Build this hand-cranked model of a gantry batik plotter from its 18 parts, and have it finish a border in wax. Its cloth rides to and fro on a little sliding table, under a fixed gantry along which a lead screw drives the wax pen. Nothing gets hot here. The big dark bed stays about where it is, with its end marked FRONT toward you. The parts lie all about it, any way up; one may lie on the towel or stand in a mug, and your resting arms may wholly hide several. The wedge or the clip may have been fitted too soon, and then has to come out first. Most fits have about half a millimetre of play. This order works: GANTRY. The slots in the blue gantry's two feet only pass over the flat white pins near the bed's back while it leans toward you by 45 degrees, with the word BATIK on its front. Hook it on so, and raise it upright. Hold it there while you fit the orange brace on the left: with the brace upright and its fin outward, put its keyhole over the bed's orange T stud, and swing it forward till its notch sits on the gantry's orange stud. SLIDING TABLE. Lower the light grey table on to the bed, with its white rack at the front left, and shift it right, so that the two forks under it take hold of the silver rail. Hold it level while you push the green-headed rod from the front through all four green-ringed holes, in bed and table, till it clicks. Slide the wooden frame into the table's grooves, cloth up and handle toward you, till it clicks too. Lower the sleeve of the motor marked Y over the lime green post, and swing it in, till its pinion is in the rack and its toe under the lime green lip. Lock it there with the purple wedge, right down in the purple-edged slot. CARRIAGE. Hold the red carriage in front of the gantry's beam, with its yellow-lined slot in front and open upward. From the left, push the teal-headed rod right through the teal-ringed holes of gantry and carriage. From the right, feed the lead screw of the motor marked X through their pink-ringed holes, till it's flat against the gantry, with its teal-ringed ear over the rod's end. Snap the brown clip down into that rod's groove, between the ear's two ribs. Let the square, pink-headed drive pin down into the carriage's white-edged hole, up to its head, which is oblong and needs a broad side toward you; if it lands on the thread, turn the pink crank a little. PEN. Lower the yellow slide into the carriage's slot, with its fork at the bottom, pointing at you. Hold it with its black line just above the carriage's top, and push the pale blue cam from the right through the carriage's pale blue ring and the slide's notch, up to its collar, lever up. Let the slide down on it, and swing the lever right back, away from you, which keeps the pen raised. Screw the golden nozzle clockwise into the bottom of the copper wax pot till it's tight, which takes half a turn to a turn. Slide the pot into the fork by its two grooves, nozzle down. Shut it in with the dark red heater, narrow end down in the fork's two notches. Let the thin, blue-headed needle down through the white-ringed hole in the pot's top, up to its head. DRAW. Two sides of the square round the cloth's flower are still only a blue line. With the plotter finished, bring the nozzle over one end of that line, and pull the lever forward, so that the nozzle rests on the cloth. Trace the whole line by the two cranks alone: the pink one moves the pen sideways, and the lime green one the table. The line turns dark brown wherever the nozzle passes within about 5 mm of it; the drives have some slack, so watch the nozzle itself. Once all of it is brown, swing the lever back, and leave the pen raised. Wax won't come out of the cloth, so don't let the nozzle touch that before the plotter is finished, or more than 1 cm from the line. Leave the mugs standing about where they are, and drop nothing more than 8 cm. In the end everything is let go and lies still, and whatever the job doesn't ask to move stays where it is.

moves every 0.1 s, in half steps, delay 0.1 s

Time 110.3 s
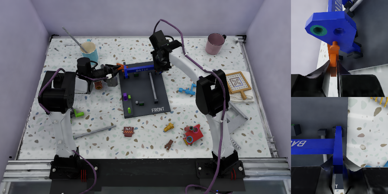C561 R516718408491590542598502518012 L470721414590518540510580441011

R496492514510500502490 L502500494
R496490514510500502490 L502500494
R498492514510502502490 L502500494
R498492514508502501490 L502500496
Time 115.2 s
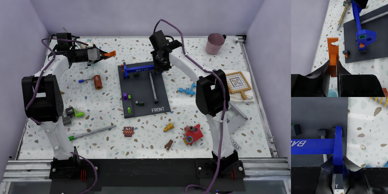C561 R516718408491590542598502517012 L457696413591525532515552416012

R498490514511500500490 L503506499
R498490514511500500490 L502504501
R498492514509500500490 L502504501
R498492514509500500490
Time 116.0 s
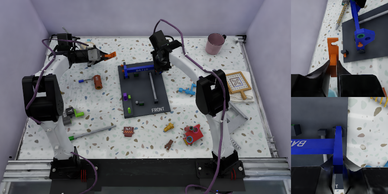C561 R516718408491590542598502517012 L457697413591526531514551415012

R498492514509500500490 L500496500
R498492514509500500490 L500496500
R500492511507500499508 L500496500
R501494507505500498500 L502496501
R501494507 L502496501
R502496505 L502496501
R503496503 L500496500
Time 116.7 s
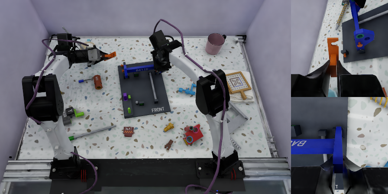C561 R516718408491590543598502517012 L457697413592526531514551415012

R503496503
R504496502
R504498500501500498500
R504500495499500497500
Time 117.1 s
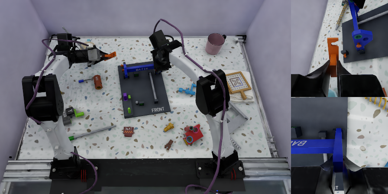C561 R516718409491589544599502517013 L458697413592526531514551415012

R506500492495500496500
R506500492493500495500
R505500493491500496500
R504498495491500496500
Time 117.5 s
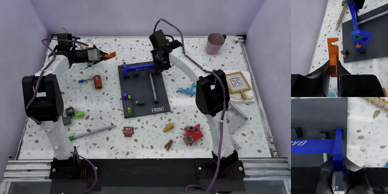C561 R516718410491589544599502517013 L458697413592526531514551415012

R503498497491500496500
R503500493493498497500
R502498490493496497500
R503500484493496497500
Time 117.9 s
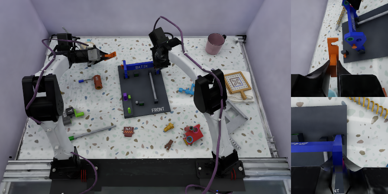C561 R516717413491589545599502515013 L458697413592526531514551415012

R504500482493496497500
R504500482493496497500
R504500482493496497500
R504500482493496497500
R504500482493496497500
R504500482493496497500
R504500482493496497500
R505500483493496497500
R505500483493496497500
R505500483493498497500
R505500483493498497500
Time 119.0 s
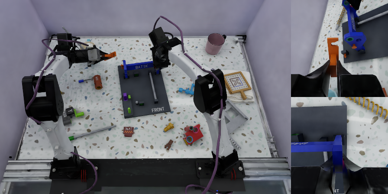C561 R516717413491589545599502516013 L458697413592526531514551415012

R505500485494498498500
R504500486
R502498490
R501498492
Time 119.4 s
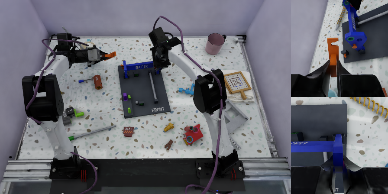C561 R516717412491589544599502517013 L458697413592526531514551415012

R503498493
R502498494
R502498494
R504498495
R503498497
R503498497
R502498496
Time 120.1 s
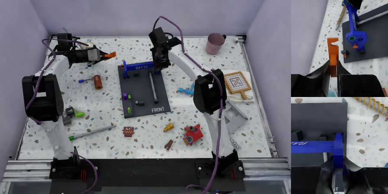C561 R516717412491590543599502517012 L458697413592525531514551415012

R501496498
hold
R503498499
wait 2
R501496503
R498496504
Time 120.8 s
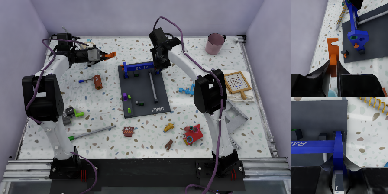C561 R516718411491590542598502517012 L458697413592525531514551415012

R498496504
R498496504502502501490
R498496504
R498496504
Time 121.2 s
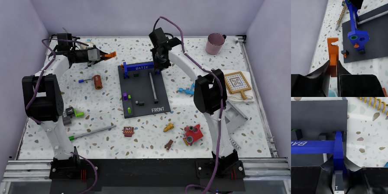C561 R516718411491590542598502517012 L458697413592525531514551415012

R500496504
R500496504
R501496503
R499496502
R499496502
hold
hold
R501496503
R501496503
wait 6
L502504470490498509490
L502510440480496520490
L501512433477496523490
L500516415475494528490
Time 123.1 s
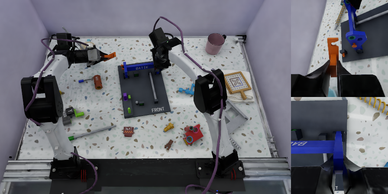C561 R516718411491590542599502517012 L457694409590530531513550414012

L498530403470494533490
L496542394467494536490
L492546388466494538490
L490548387468494538490
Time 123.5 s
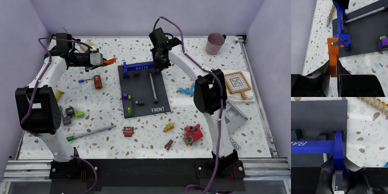C561 R516718411491590542599502517012 L458692395584545530508544411011

L488556383467494540490
L488554407470494533490
L487556409470494533490
L484560406470492535490
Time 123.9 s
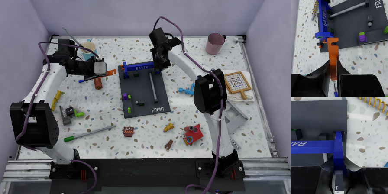C561 R516718411491590542599502517012 L458693384578557528504539408011

L484566392468492538490
L485556410471492531490
L481556413471488531490
L479562412470484535490
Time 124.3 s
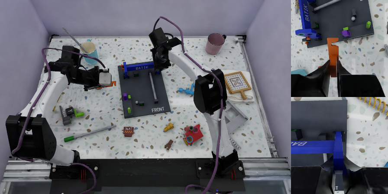C561 R516718411491590542599502517012 L458696372569568525500534406011

L479572397466482538490
L480568391465482539490
L476568394468480538490
L474570399470480539490
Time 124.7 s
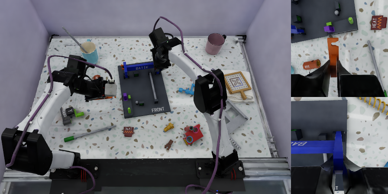C561 R516718411491590542599502517012 L458701359558578521500526403012

L474576399470480539490
L475576402472480540490
L475574406474480539490
L478578410477482538490
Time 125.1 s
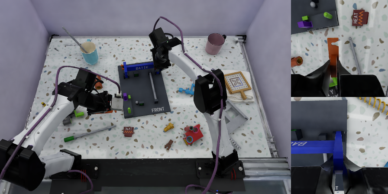C561 R516718411491590542599502517012 L459709344547587515499517402012

L481578418480482535490
L484576427484482532490
L484568443485486529490
L482558457490488524490
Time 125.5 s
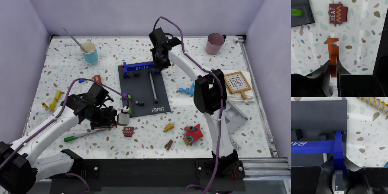C561 R516718411491590542599501517012 L460717332536593509499510400012

L481550468491490520490
L482546472492492518490
L482540477492494518490
L483536479495494517490
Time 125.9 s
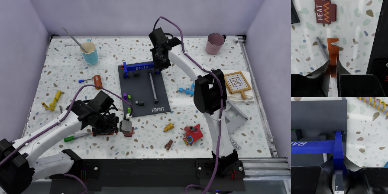C561 R516718411491590542599501517012 L460721328532594506500506400012

L481534479495496517490
L481536479493496517490
L478536480493496517490
L479534482493496517490
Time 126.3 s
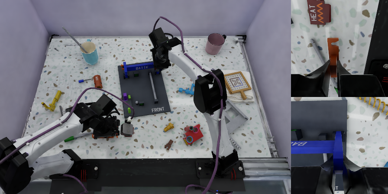C561 R516717411491590542599501517012 L460723326531595505499505400012

L480532485495496517490
L479528489495496515490
L478526490495496515490
L477526492495496515490
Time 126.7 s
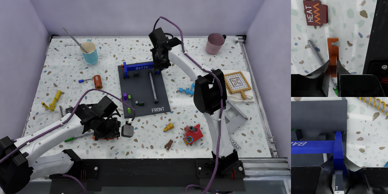C561 R516717411491590542599501517012 L460724325530595504499505400012

L477524492495496515490
L477524492495496515490
L479522493496496514490
L486514496499498508490
